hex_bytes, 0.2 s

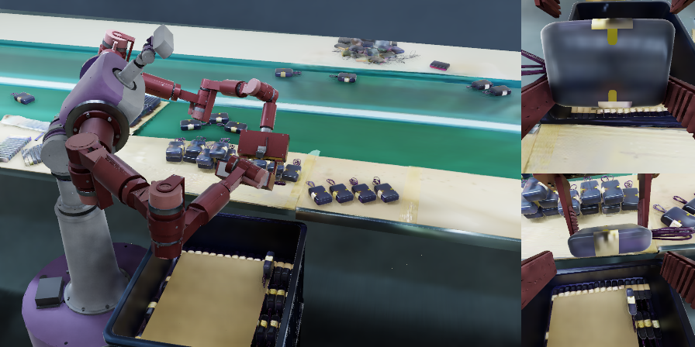R -25 1024 1447, 16 69 71, 96 6 -29, 92. L -8 1059 1514, -15 65 -75, -98 0 20, 87. Camera 1173, 0 56 83, 100 0 0

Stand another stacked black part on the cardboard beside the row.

8338058178148916FA00082380B81E7B5830834816
